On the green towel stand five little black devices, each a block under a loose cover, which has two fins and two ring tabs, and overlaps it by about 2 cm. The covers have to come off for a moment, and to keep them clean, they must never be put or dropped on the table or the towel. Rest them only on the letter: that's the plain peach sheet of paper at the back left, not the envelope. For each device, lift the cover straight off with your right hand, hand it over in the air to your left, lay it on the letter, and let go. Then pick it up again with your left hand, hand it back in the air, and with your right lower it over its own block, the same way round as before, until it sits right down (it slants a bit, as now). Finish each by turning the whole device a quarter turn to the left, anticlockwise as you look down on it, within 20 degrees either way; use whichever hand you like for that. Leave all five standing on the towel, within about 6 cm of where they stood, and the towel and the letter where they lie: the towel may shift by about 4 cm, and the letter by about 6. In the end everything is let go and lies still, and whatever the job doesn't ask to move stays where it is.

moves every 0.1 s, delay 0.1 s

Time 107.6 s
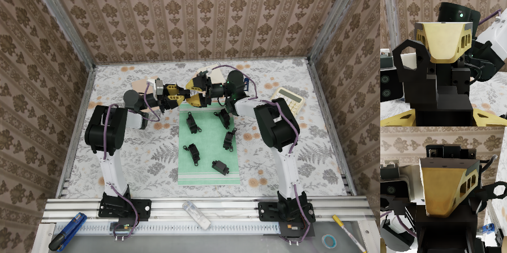C561 R489685387401494486495600496077 L488683387598487513513498401030

hold
hold
L493499498498500500490
L486499498496500500490
L477498497497499502490
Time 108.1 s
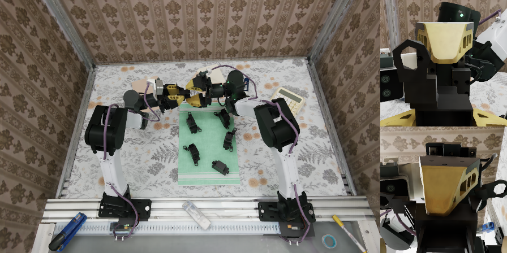C561 R489685387401494486495600496077 L487683387598487513513497401030

L468497496500499504490
L467496499498497510490
L470493502495496516490
L474496507492495521490
L475504513488495523490
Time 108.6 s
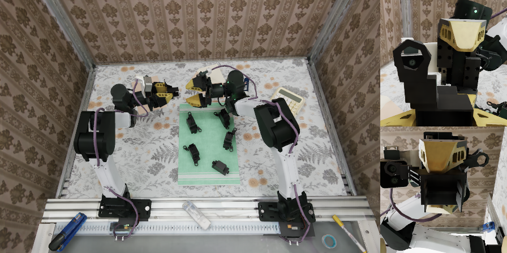C561 R489685387401494486495600496077 L475681389598496520520494402030

L471514519483494526490
L465516520480492529490
L461512519480490532490
L458510517479490535490
L456515514476490537490
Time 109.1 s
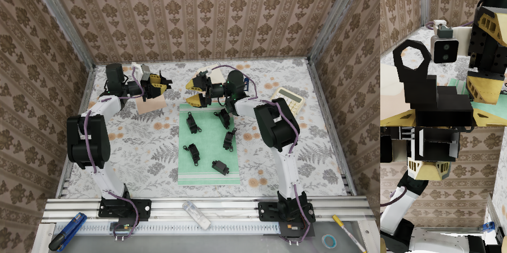C561 R489685387401494486495600496077 L469680399594517528530492405030

L455524512473490537490
L456536508470490536490
L459541504470491534490
L467547497472493530490
L474549495474494527490
